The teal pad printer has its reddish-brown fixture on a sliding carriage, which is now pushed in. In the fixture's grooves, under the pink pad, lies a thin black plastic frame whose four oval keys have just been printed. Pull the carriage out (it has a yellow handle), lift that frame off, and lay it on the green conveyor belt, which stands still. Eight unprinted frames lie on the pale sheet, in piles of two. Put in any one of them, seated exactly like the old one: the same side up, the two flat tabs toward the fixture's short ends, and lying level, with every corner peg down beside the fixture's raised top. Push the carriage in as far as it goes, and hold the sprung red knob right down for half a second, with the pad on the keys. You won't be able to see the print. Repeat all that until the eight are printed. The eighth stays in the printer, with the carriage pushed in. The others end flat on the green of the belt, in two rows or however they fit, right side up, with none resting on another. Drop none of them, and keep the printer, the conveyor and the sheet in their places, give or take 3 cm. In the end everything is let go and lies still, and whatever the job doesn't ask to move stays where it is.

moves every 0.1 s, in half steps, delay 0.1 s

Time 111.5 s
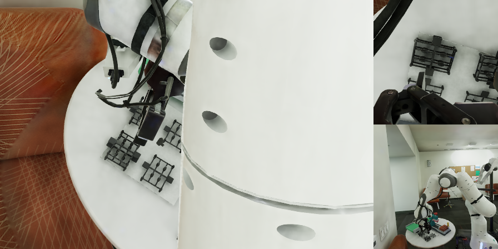C544 R547666395502600498514501599088e518519317

R475512459505532504500
R479512466502528505500
R484504477502520505500
R491506487502516505500
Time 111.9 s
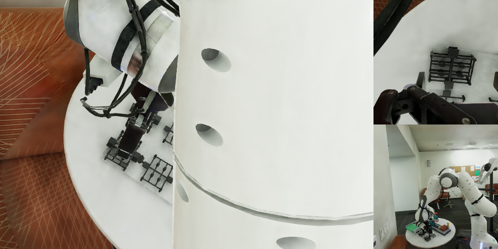C544 R543669389502600499527501596088e515519315

R494508493503514504500
R495512496503512504500
R497516496503512504500
R500520500503510504500
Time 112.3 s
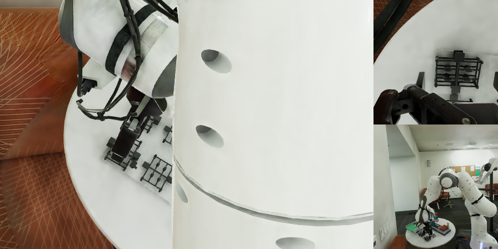C544 R542670387501600499532501595088e515520315

R502520501501508503500
R505518503501506503500
R505512504
R505506509
